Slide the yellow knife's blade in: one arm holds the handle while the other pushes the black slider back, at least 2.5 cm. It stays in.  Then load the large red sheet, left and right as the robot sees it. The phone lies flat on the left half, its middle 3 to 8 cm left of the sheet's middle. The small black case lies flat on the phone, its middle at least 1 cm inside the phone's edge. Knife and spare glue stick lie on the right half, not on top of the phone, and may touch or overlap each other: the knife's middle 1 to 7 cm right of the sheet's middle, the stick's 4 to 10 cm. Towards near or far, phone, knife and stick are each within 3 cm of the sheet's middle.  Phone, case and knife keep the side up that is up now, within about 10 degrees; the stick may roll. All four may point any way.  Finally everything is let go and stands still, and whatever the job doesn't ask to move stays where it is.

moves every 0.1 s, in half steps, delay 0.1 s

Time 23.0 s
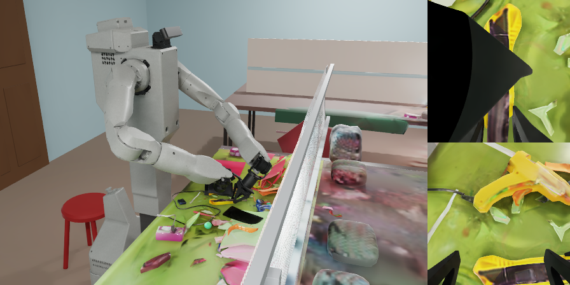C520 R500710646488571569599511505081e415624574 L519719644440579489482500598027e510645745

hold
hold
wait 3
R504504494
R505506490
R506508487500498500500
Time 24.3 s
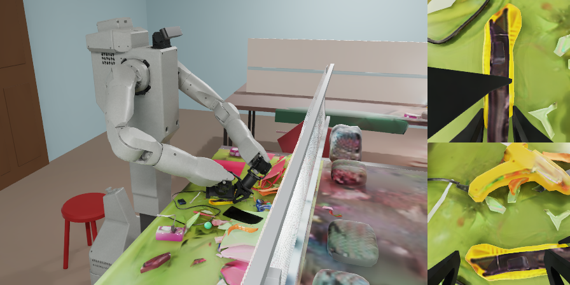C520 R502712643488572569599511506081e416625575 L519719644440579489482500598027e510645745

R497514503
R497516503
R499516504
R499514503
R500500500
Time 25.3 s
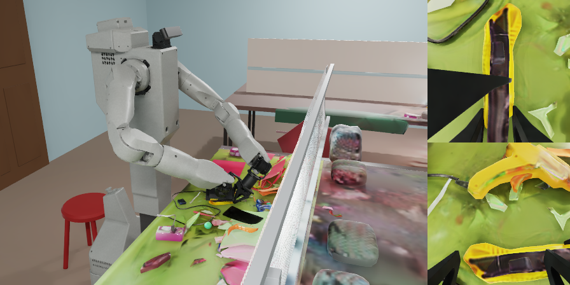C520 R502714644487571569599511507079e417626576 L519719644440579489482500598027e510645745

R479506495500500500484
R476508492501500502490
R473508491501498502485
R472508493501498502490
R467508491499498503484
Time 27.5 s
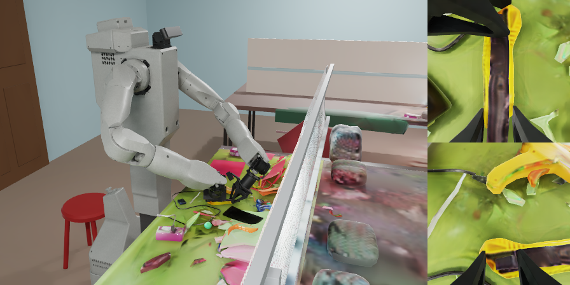C520 R495714641489571570599509506031e409624573 L517718643438578489483500599027e510644746

R501422468498496501540 L508492505
R536428466497502492540 L495474498e518480508
R558440466489486487540 L487450494e524472515
R563456469479470484527 L490428491
R575472471474458482515 L493430511496504501490
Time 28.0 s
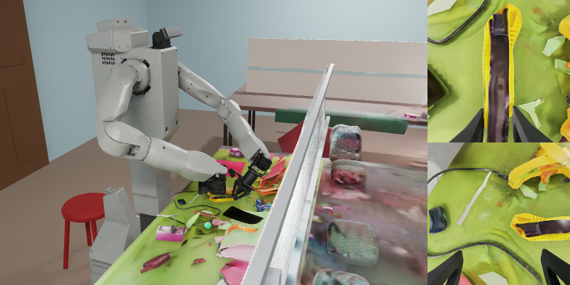C520 R492702632480575563598513515080e408618571 L520713646440580490482498598027e514641749

R588478472476454481505e582506521 L494448536498508501490
R593482470474454482500e585508524 L495478585501512502490
R592486471476456481500 L495496615501516502490
R587490471475454484500 L496504635499518503490e523478615
R591486469474454482500 L495508640499518503490e519472617
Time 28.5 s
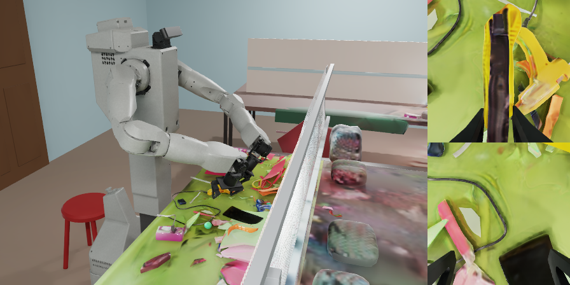C520 R507701621469590531585512551089e425619575 L521703661440580494491500600027e519636765

R590484474476456481500 L494504643501518502490
R585484478479456482500 L498494635499518503490
R567492484483462487500 L498496635499520503490
R552498492485470488500 L494502636499518503490e497466603
R540518500495484491500 L492506637499518503490e492462601
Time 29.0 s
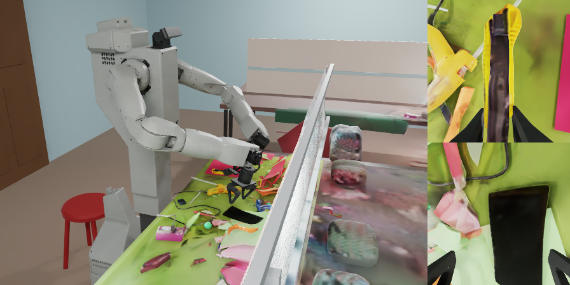C520 R523701611473596498563519575089e439618580 L521704695440580504507499600027e521630791

R531536504501494496500 L496500635499518503490
R522548507 L501496625499518503490
R512554515 L496500623501518502490
R509540518506500498500 L490514595501514502490
R511524517505500496500 L487524571499510503490
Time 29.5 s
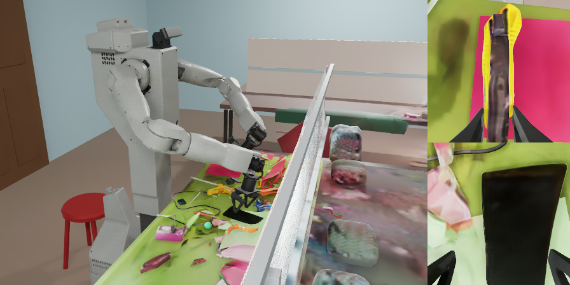C520 R526711609474596493560522577089e442621584 L523704727441580513521499598027e517623813

R516504514505500496500 L490544536499506504490
R517494511505500496500 L483562511499504504490
R517490511505500496500 L479560495
R517490513504500494500 L476550492498502505490
R517490513504500494500 L479536489498502505490
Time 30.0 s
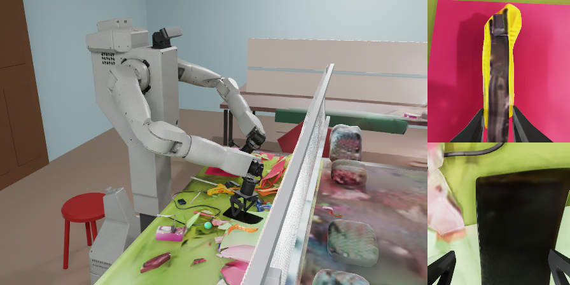C520 R525714609473596493560522577089e443623585 L524714736442580516524498597027e514624817

R515490512505500496500 L484530491
R511492507 L486518490
R511494507 L485510488
R506496506 L485504488
L484504491
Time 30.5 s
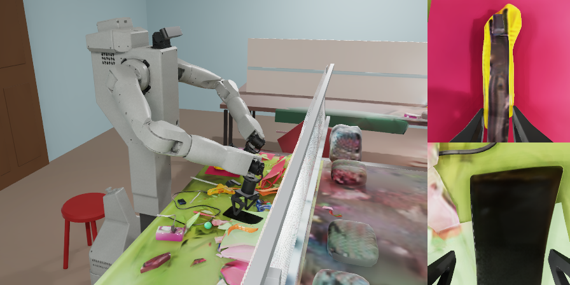C520 R527713611475597495560520578089e443622585 L523718736442580516524498597027e514627815

L484504491
L484504491
L488504491
L492502495
L496502499
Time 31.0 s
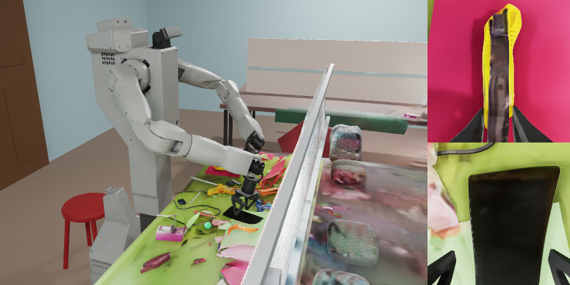C520 R527713611475597495560520578089e443622585 L522718735441580516524499597027e514627815

hold
hold
hold
R508504497502502499500 L500500500500500500516
R514508493503506497500 L500500500500500500517
R511514494 L500500500500500500514
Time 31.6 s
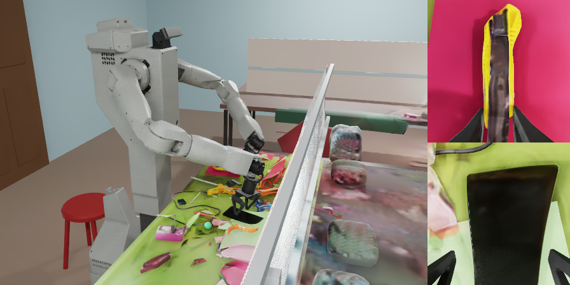C520 R528713611475597496561518577089e443622585 L522718735441579516525499597033e514627815

R504520499
R496518499 L500488500
R490512497 L500474500
R488506491e487512498 L500448500
R488504490e487510498 L508430504
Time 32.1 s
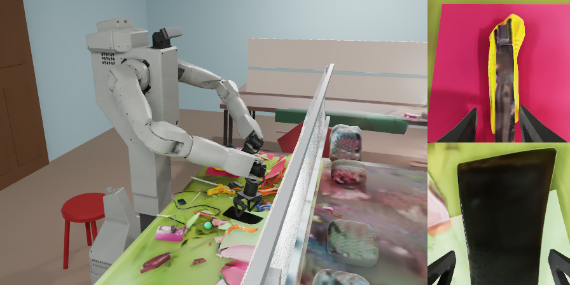C520 R530715610477597498563517576089e444623586 L520715734440578516526500597041e514626816

R487512492504500499500 L518428519501496497500
R489516493507498495500 L525436529501492497500
R492520495514500491500 L540450562501480497511
R490522495517500488500 L552462590501468497511
R489520493514500491500 L563470615501462497515
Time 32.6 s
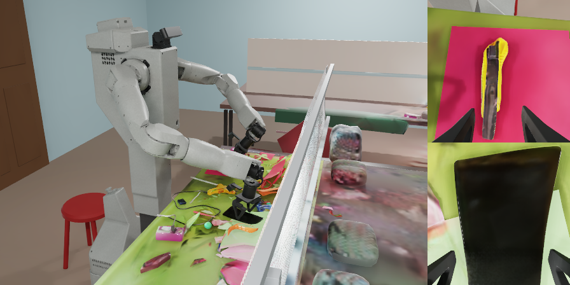C520 R529717609483598505563507578089e440625584 L524701740439578511519501598048e513618824

R486518490509500495500 L567472625504460499510
R492510495 L566472623504460499514
R494506496 L566472617501462497510
R496504499 L565472615499462498514
R496504499 L564472619501462497510
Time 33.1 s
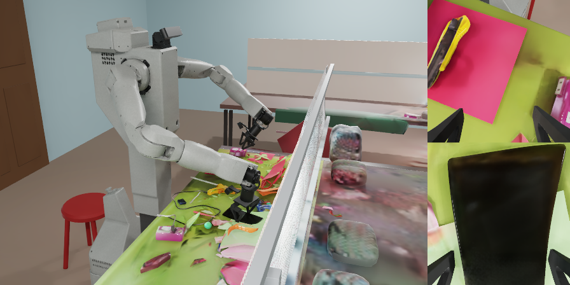C520 R529719609488599511563499578089e436626583 L538695767438578492486500599069e502608842

R495504498 L563472615501462497513
R495504498 L562472612501464497509
R496504499 L552476592501470497510
R496504499 L542480576502476499506
R497504499 L527486550500484500505
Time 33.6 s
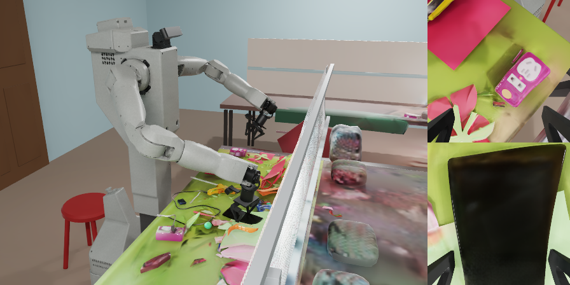C520 R529719609488599511563499578089e436626583 L551689793444579475458499591086e494602852

L519490529499490498500
L511492513
L506494504
L504496501
L504496501
L504496501
L504496499
L504498499
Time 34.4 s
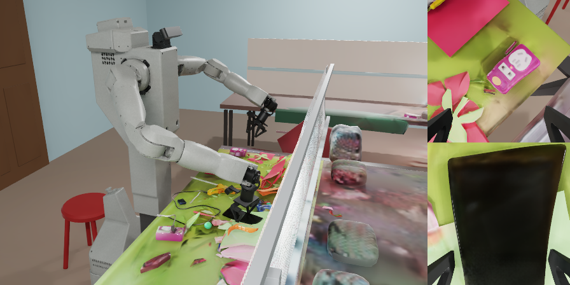C520 R529719609488599511563499578089e436626583 L554688798446579471453499588089e493601853

hold
hold
hold
R498500501500500500476
R500500500500500500476
R501500502500500500483
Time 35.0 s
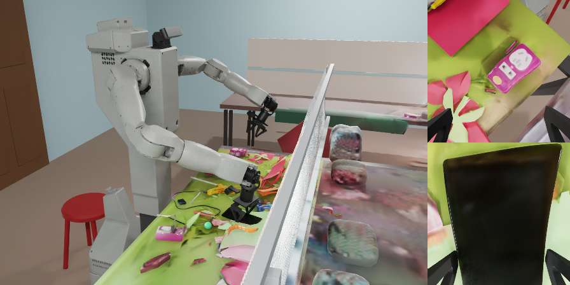C520 R528719608487599510563500578083e436626583 L554688798446579471453500588089e493601853

R501500502500500500483
R500500500500500500483
R500486500
R500474500
R502444499
R505418496
R513412508
